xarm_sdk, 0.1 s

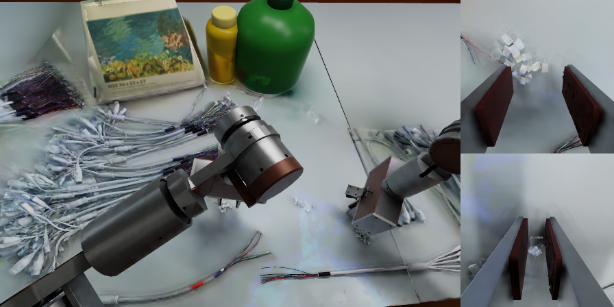R 449 -262 12, 0 0 -100, 81 -58 0, 11. L 480 56 42, -1 0 -100, -19 -98 0, 36. Camera 303 87 587, 49 -7 -87, -6 -100 4
right.set_servo_cartesian([448.8, -262.5, 12.1, 179.8, -0.2, 54.4])
right.set_gripper_position(115)
left.set_servo_cartesian([479.7, 56.3, 41.8, -179.9, 0.5, -11.1])
left.set_gripper_position(361)

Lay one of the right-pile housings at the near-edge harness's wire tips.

right.set_servo_cartesian([448.7, -261.6, 13.3, 179.7, -0.2, 54.3])
right.set_gripper_position(0)
left.set_servo_cartesian([479.9, 56.6, 42.5, -179.9, 0.4, -11.1])
left.set_gripper_position(364)
